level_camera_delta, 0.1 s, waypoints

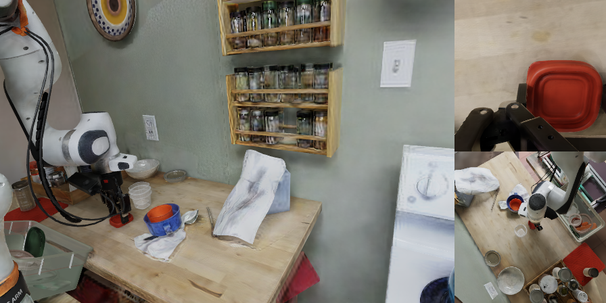R -392 480 802, 0 100 -1, -77 0 64, 68. Camera 496, -3 33 94, 100 9 0

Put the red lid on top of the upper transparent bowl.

R500440500500498500461
